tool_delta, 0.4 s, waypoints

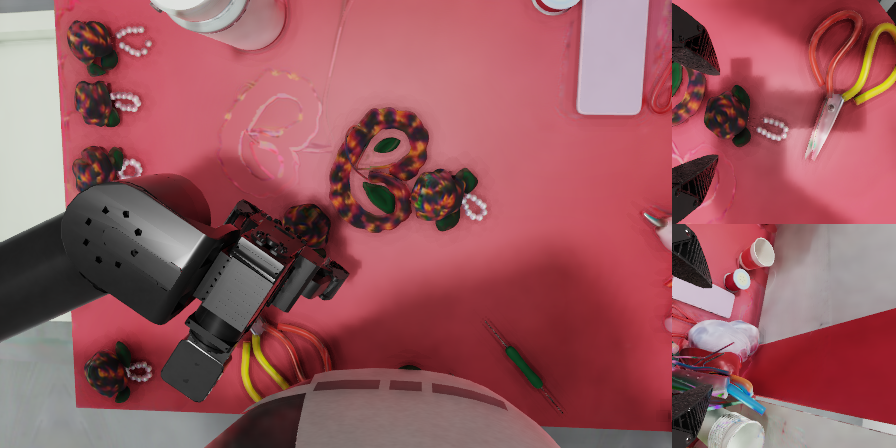R 327 616 -15, -19 59 78, 97 0 24, 92. L -139 812 -143, -1 100 -2, -83 1 56, 79. Camera 870, -11 98 -15, 99 12 0

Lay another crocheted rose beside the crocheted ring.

L619543483494518545499
